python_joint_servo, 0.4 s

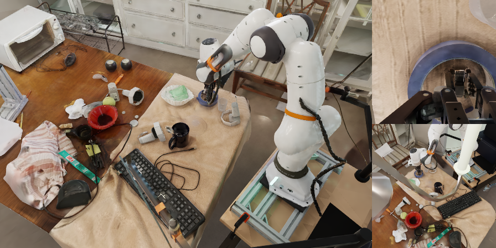R joints -17 27 1 -123 -5 146 -25, 526 -148 24, -8 -1 -100, -24 97 1, 22. Camera -86 720 1139, 41 -46 -79, -75 -67 0
arm.servo_j([-0.290, 0.466, 0.017, -2.152, -0.093, 2.555, -0.441])
arm.gripper.move(0.022)

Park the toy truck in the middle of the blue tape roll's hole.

arm.servo_j([-0.291, 0.475, 0.019, -2.138, -0.093, 2.552, -0.443])
